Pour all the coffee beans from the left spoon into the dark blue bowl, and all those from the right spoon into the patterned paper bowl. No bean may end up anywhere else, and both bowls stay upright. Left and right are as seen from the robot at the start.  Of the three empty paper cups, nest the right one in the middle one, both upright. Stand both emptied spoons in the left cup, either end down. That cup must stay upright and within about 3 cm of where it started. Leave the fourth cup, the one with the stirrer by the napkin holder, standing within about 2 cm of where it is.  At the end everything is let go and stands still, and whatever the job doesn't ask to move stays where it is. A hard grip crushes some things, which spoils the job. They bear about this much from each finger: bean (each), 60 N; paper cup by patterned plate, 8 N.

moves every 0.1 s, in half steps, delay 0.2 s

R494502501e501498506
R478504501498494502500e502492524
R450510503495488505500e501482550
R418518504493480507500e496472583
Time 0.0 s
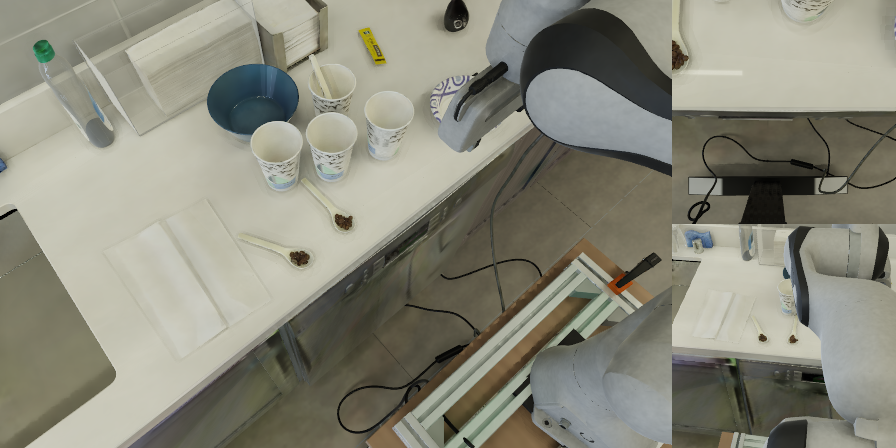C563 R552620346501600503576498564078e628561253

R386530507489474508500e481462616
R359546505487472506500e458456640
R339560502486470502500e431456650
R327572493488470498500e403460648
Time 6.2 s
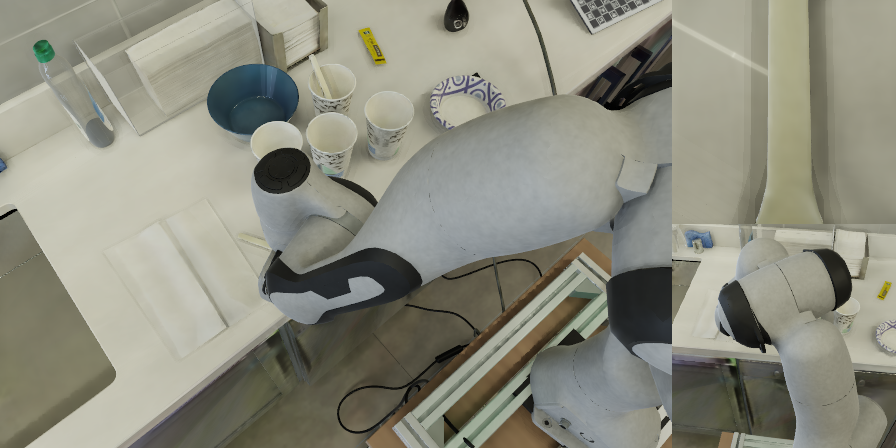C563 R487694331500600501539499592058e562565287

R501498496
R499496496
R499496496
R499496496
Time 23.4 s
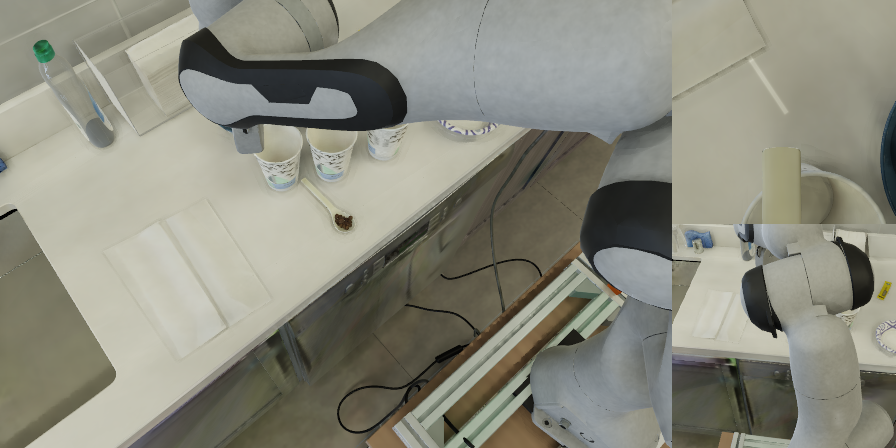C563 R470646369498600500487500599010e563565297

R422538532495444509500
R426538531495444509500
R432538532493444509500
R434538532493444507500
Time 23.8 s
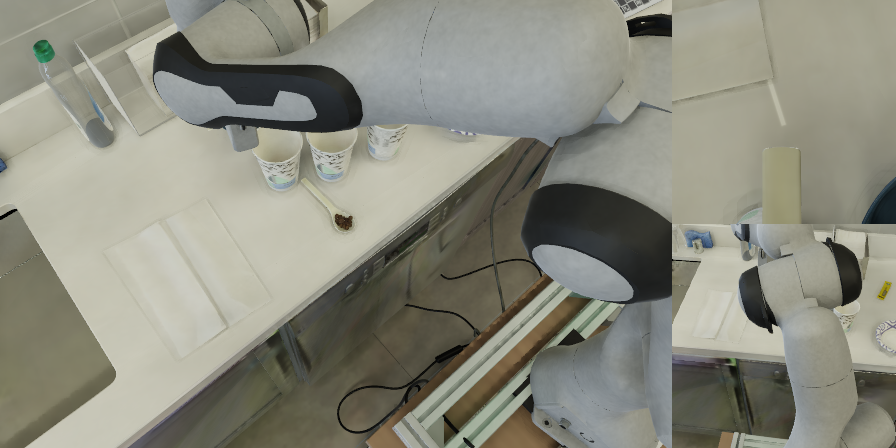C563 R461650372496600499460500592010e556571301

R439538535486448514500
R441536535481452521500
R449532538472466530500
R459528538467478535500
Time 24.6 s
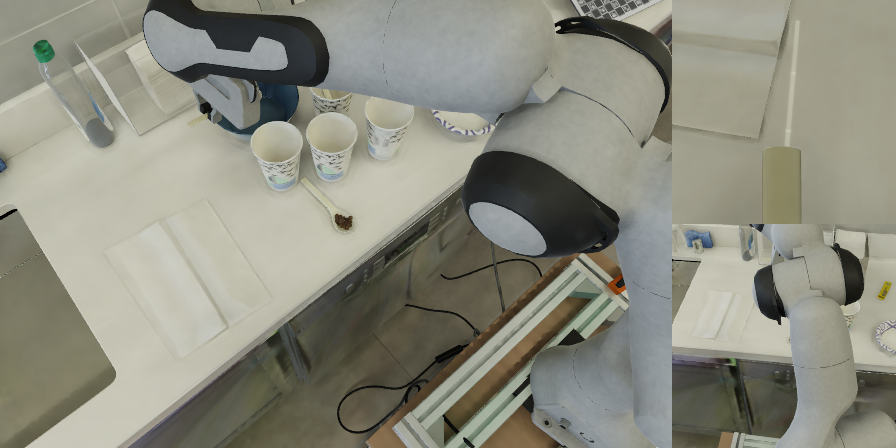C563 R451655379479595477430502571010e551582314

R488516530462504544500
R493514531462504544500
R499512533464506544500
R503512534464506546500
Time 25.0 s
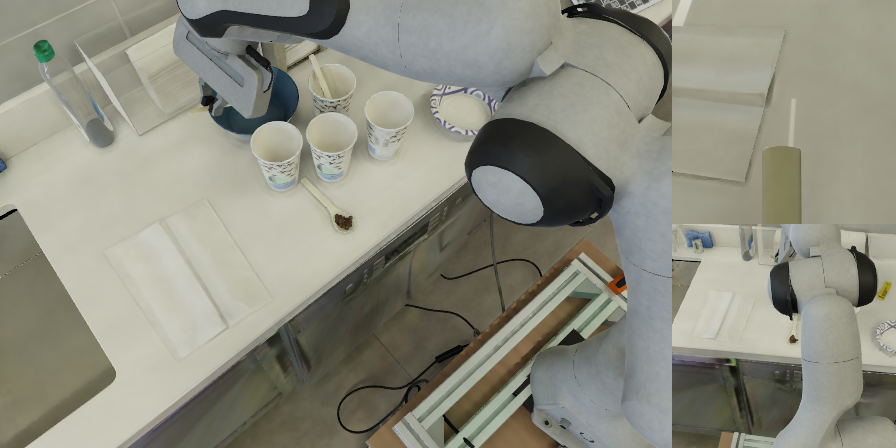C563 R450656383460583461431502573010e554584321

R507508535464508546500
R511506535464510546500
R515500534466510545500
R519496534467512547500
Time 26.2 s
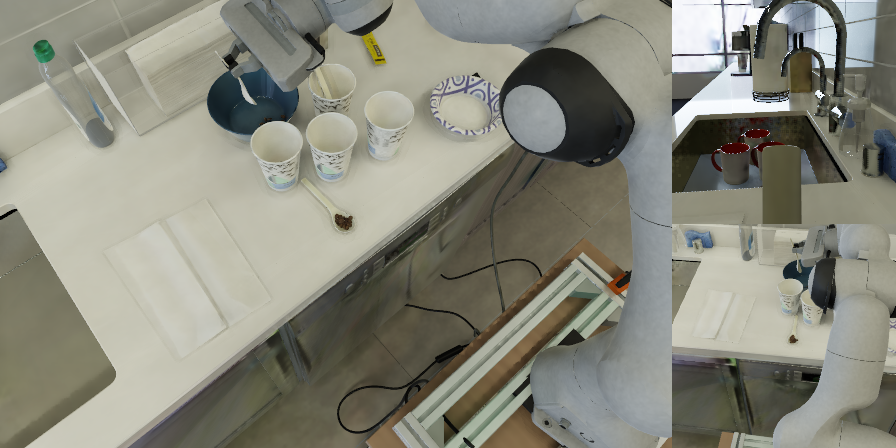C563 R458644396420523445444502583010e568585335

R535446436501556494500
R548482416501558492500
R548512428501546492500
R554528427503546491500
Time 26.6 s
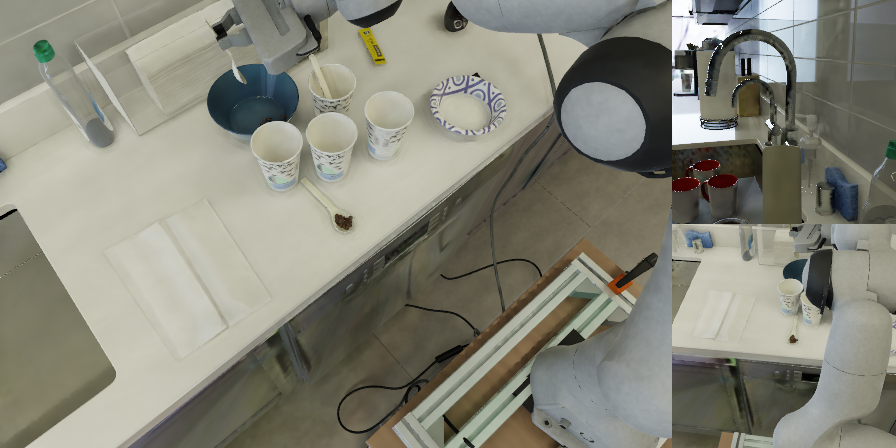C563 R457627392409521463462500593010e573572324

R558530431503548491500
R549528448503540493500
R547540451503536491500
R546550457503534493500
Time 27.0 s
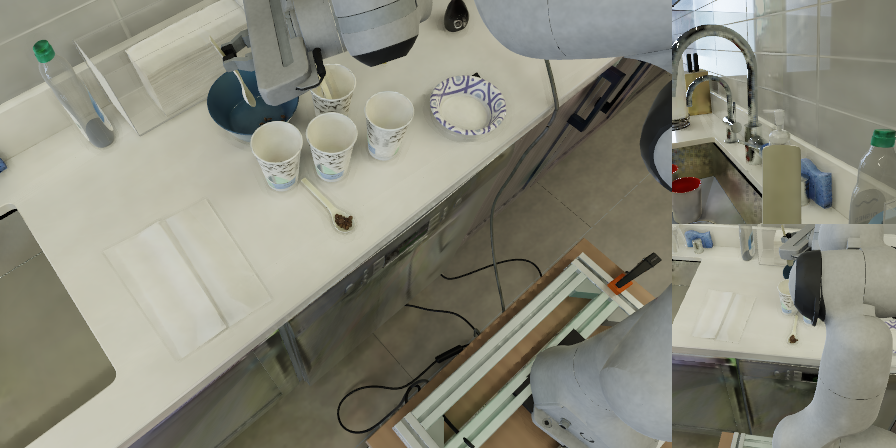C563 R462628379404524484484501599010e580561309

R538578472503528493500
R532600483503520495500
R524586496503514495500
R517592508503512495500
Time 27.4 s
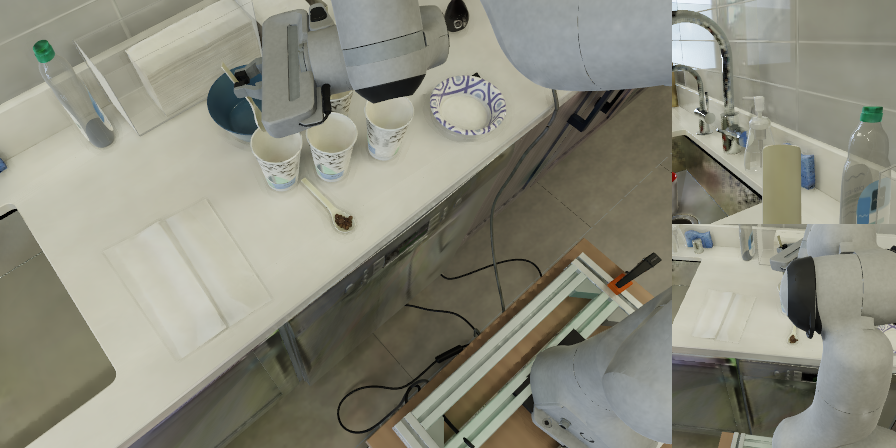C563 R466633373404526494495501600010e582558303

R510594515504510497500
R507584517502510498500
R505586518502508498500
R503578518502508500500
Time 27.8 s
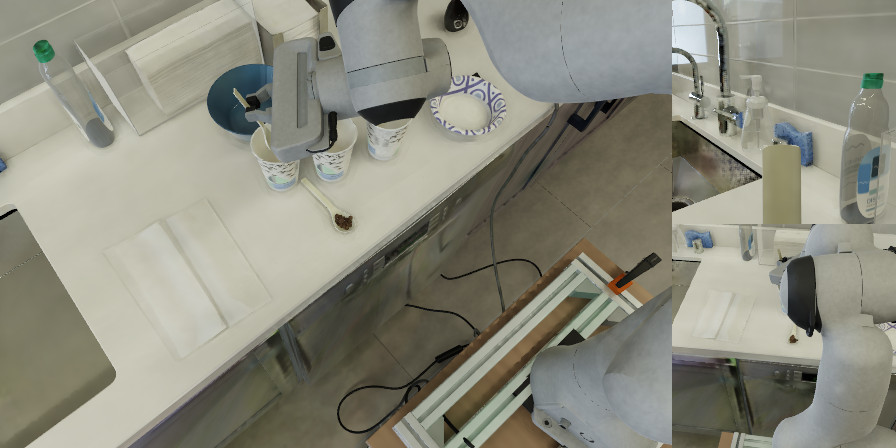C563 R468643371404527497497501600010e581559304

R502572516502506502500
R502566516502506502500
R502558516502506500500
R502546516502508500500
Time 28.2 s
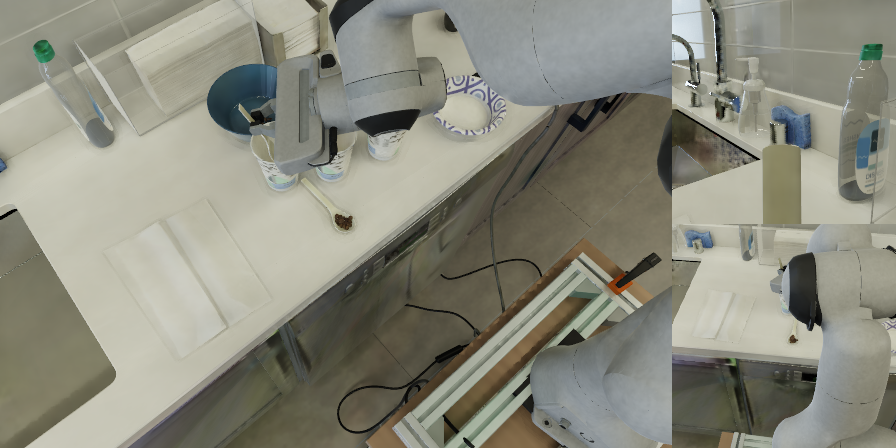C563 R469652371404527497497501600010e578561308

R502540516502508500500
R500538514504508501500
R500542516504506501500
R502546516504506501500
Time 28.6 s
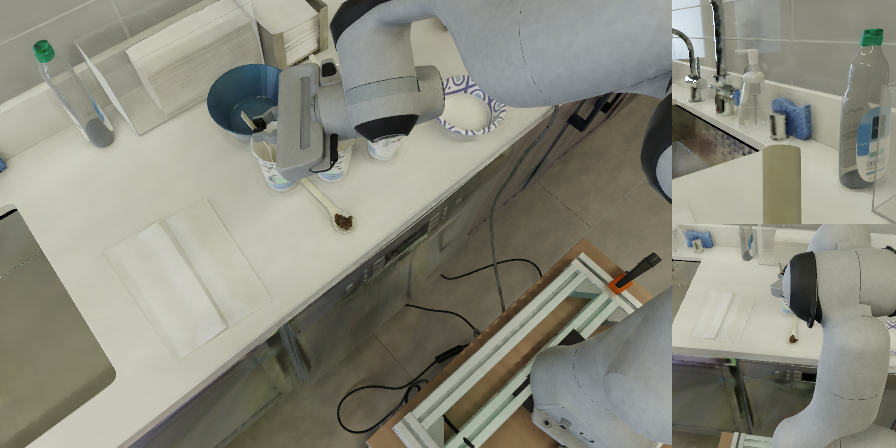C563 R469655371404528497498502600010e577562309

R502548516502506500500
R502542516502508500500
R502536516502508500500
R500530516504508499500
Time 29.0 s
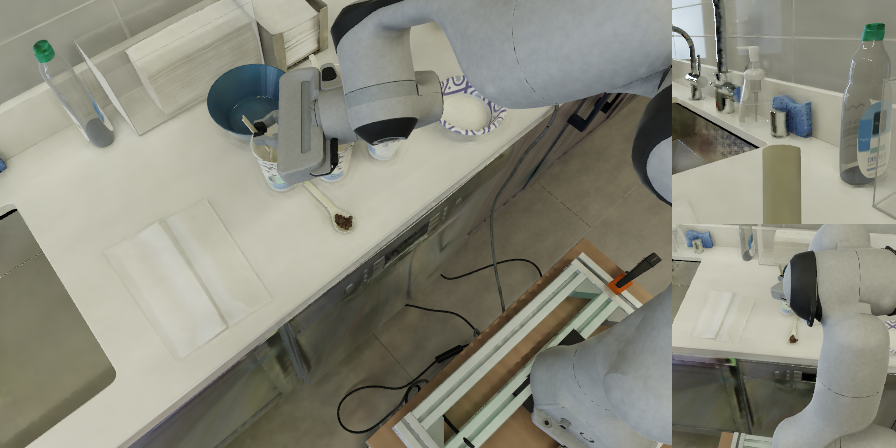C563 R469657371404527497497501600010e576563310

R500526516504506499500
R500526516504506499500
R500526516502506500500
R500524514502506500500
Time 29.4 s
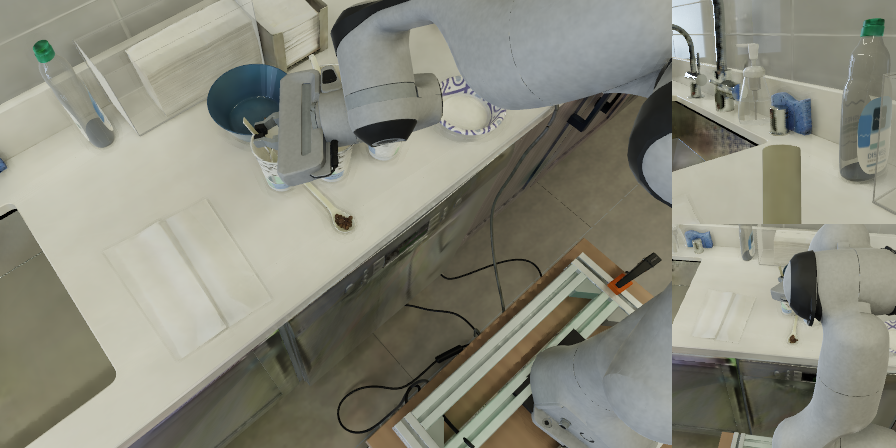C563 R469658372404527498498501600010e576564311

R498518510
R495508507
R495500505
R496494503
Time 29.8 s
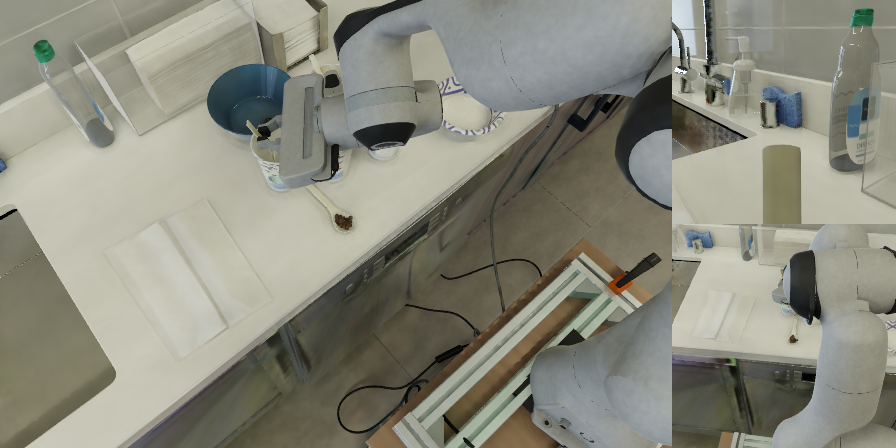C563 R469662373404528500500500600010e575564312

R498494502
hold
hold
hold
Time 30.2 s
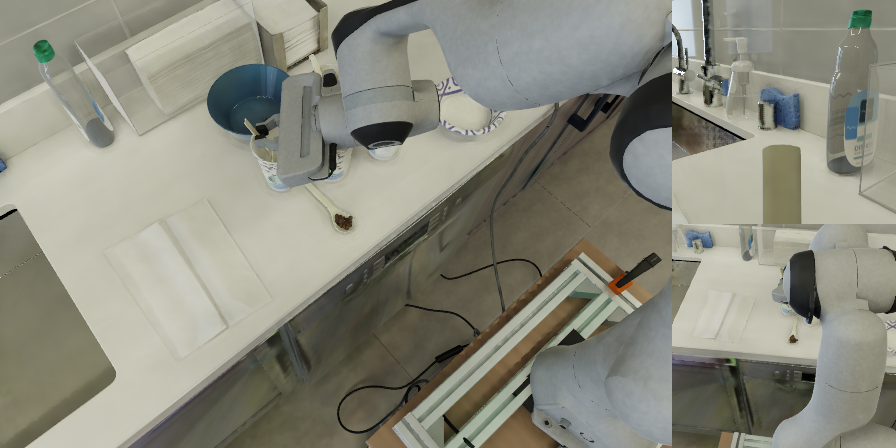C563 R469661374404527500500500600010e574565312

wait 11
R502500498500500500518
R502500498500500500518
R502500498500500500511
hold
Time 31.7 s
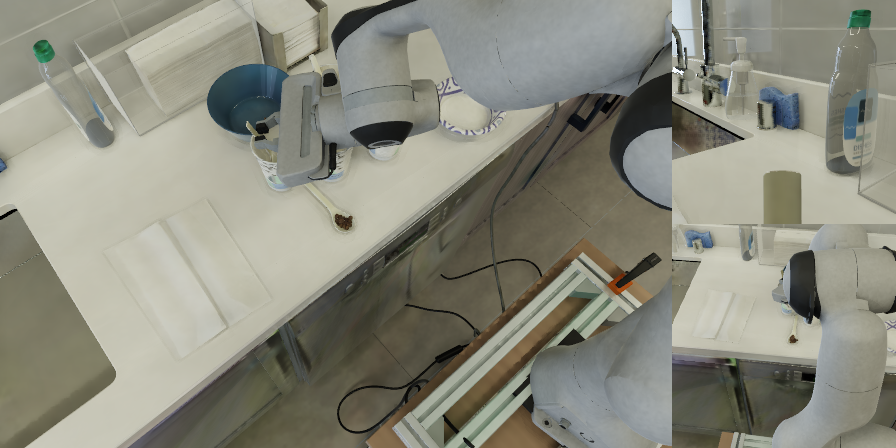C563 R469661374404527500500500600029e574565312

hold
hold
hold
hold
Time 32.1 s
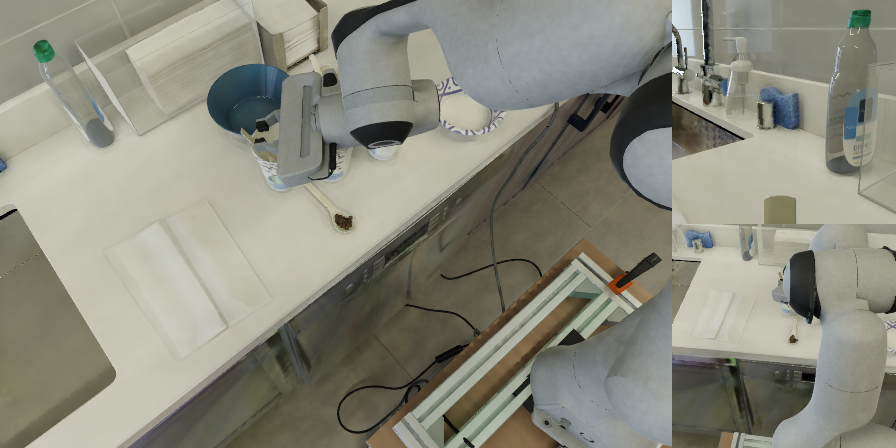C563 R469661374404528500500500600026e574565312

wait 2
R508484499499500494500
R516472498500500486500
R531448493500500472500
R543426488500498458500
R551424476501496449500
R554430468502498447500
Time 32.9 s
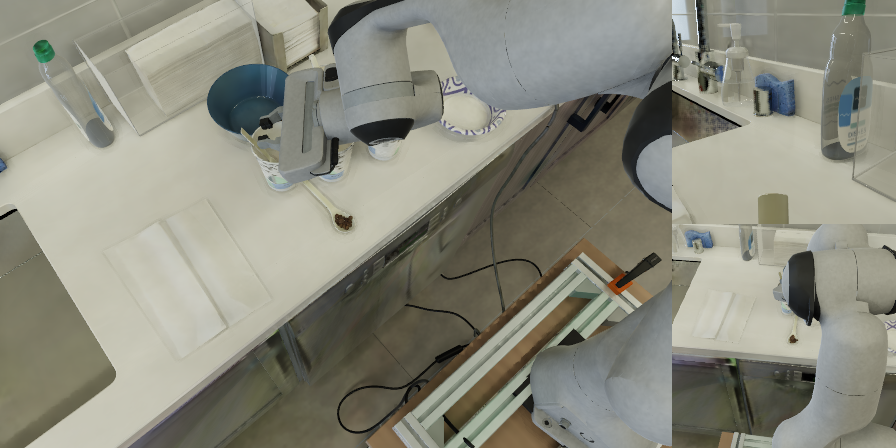C563 R472658374408539501501501600026e577562308

R555448460502498447500
R554466456502498445500
R554480456500500445500
R552484458500504445500
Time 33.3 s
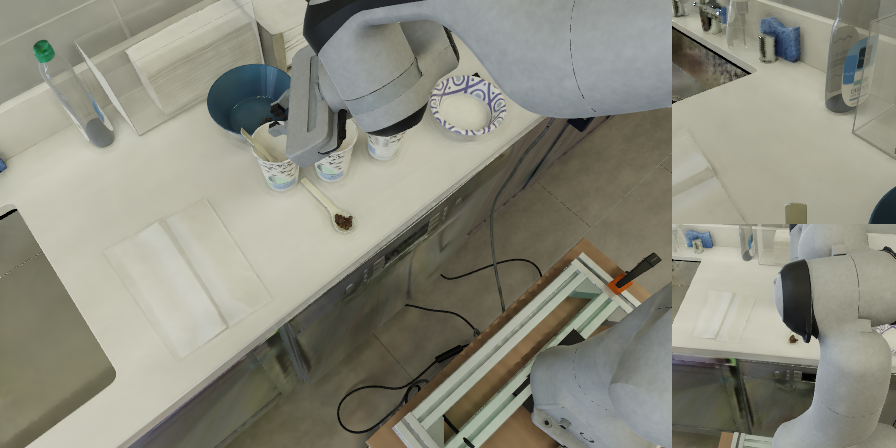C563 R479648370422563500501501600026e584557298

R553488460500510447500
R553490462501516449500
R553494462499522452500
R551500462497528456500
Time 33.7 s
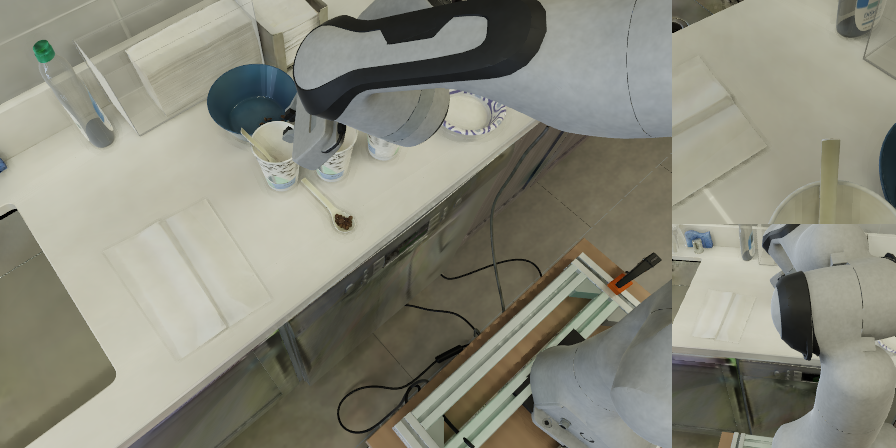C563 R485645365443582502506501600026e590554292

R549506462494534460500
R548510469492538463500
R549514475491542465500
R548516481491544467500
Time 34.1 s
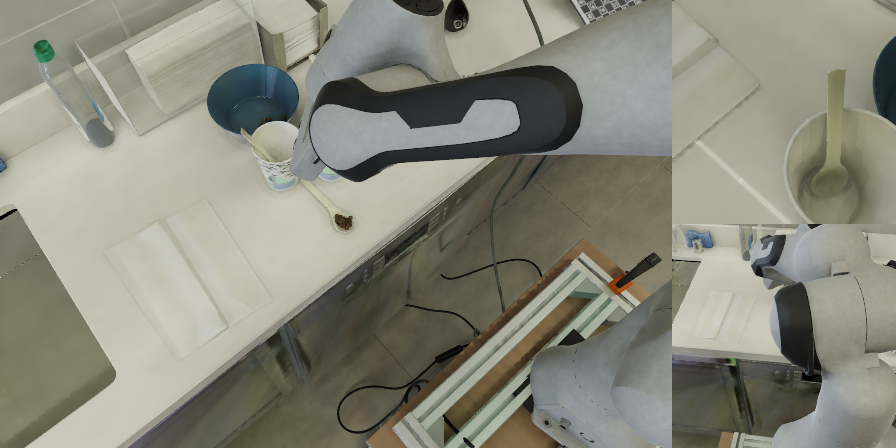C563 R490645360459591508520501598026e593553288

R546518483489546469500
R544518483489546469500
R544518483489546469500
R540514486490544471500
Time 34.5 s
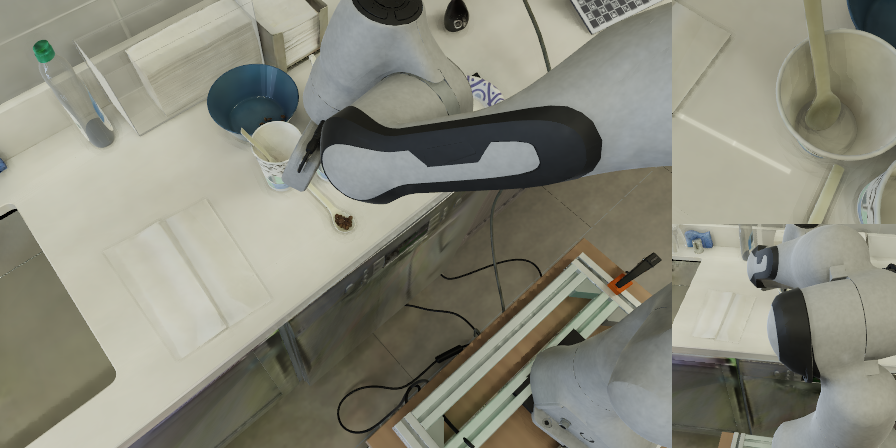C563 R496648355476597509546503589026e595553285

R531506493493532479500
R526502498493528481500
R522500501493526483500
R522500501493526481500
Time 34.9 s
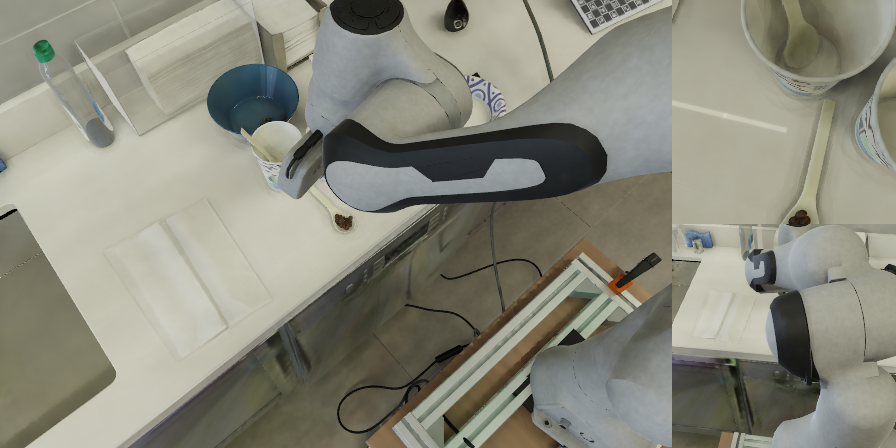C563 R499650351486599506561504579026e595553285

R519500503495522482500
R519500503495522482500
R519502503495522482500
R517502506496520484500
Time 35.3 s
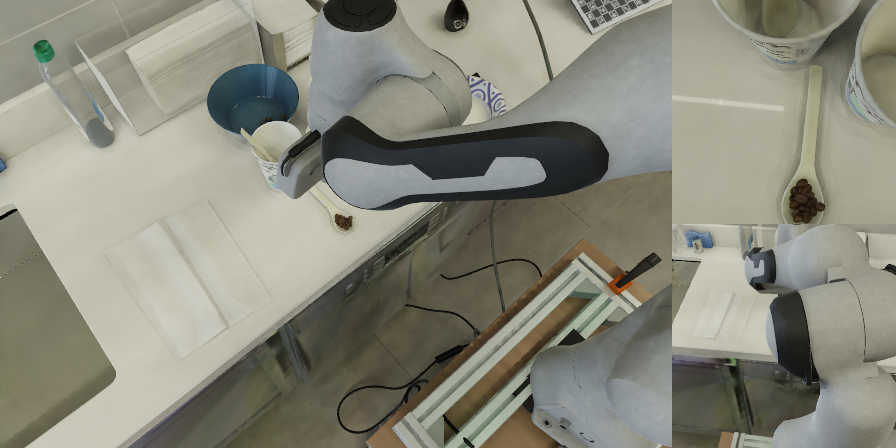C563 R502651349492600502571504570026e595553285

R511500508498512486500
R508498513501506490500
R504498514501504492500
R504498514501502492500
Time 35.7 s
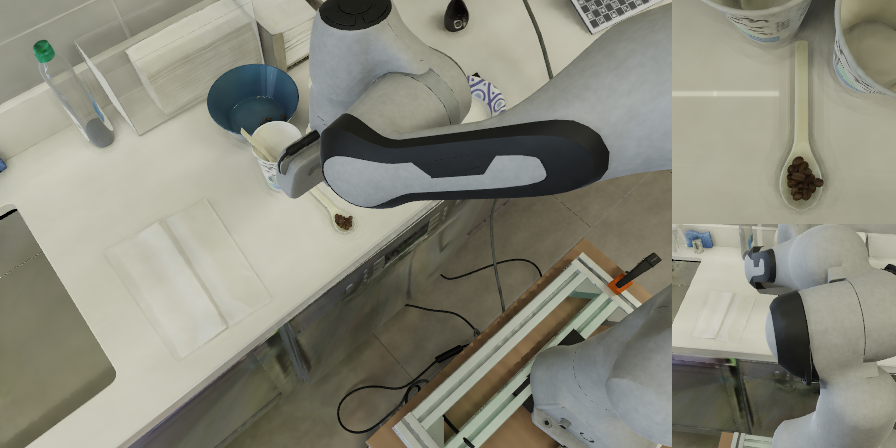C563 R504652348496600499577504563026e595553285

R504498514501500492500
R502498514501500492500
R498500510
R495504507
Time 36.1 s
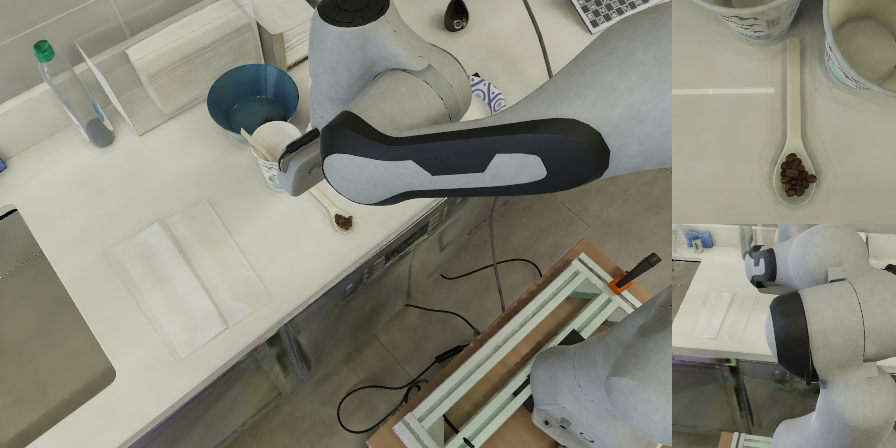C563 R505651349498600500578502562026e595553285

R494508503
R496508501
R498504500
hold
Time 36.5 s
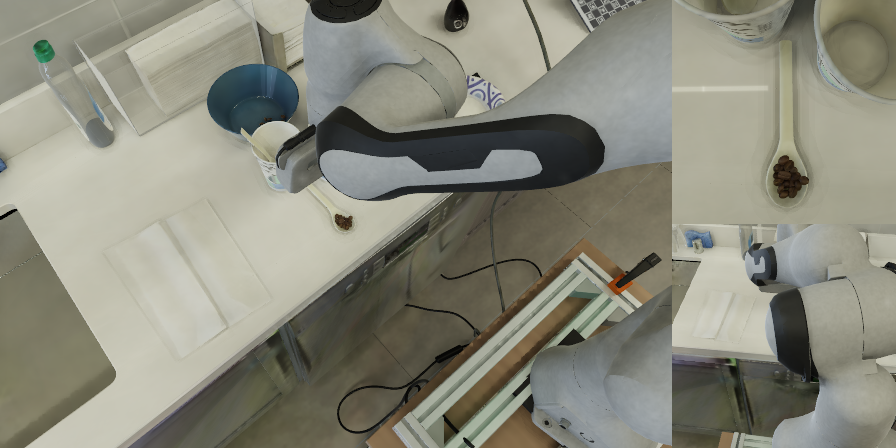C563 R504651350500600500578500562026e594553286

hold
hold
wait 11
R504512497502500502533
R504524497502500502533
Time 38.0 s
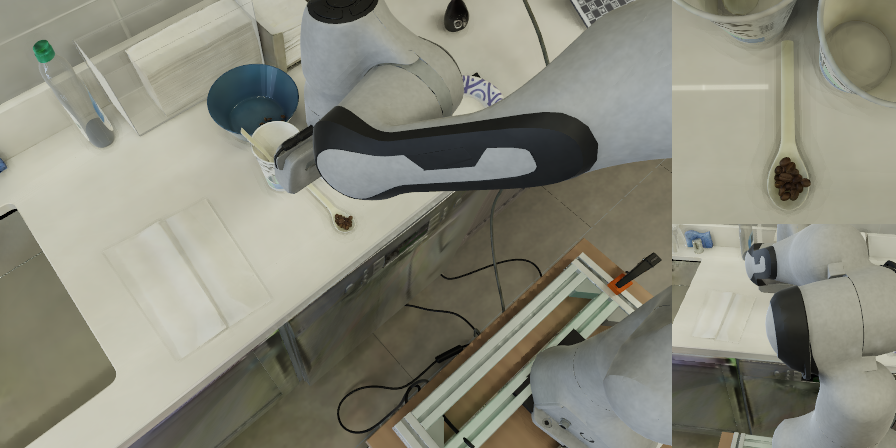C563 R504651350500600499578500562026e593553286

R507554495502500502519
R507582495
R507588493
R503602493
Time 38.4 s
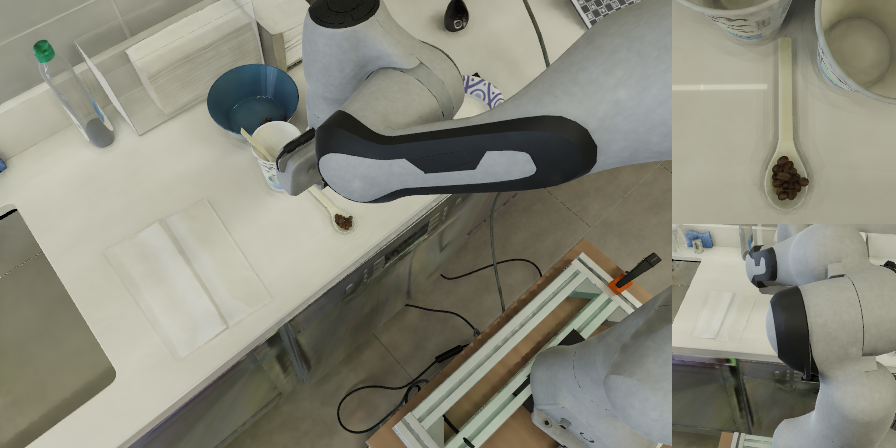C563 R505655350500600500578500562057e593553287

R501608494
R499606494
R499610496
R497608496
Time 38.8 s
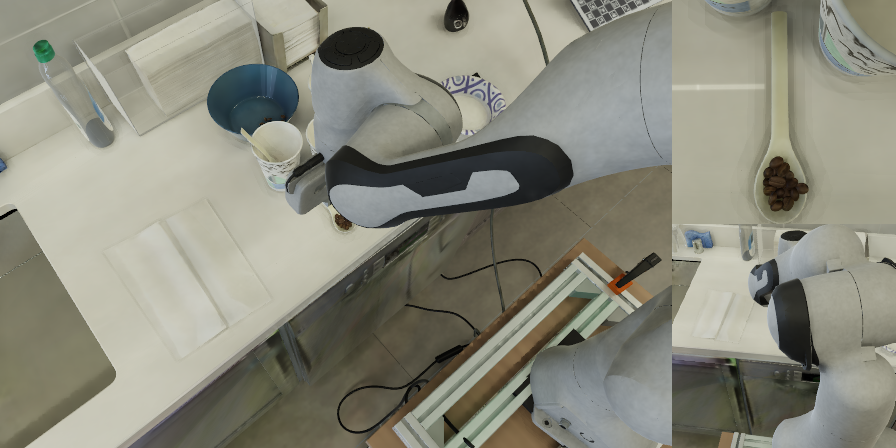C563 R507666349500600500578500562057e590554290

R498594498
R496584501
R496572501
R496560501
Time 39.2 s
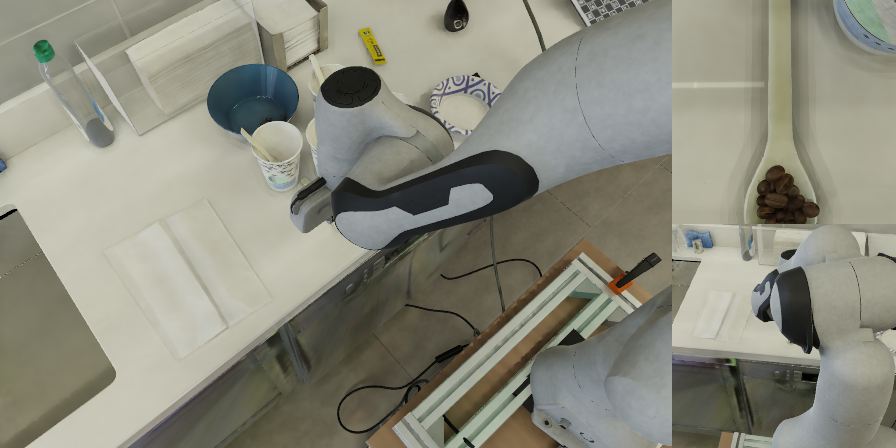C563 R507680348500600500578500563057e584556297

R496554501
R496548501
R496540501
R496536501
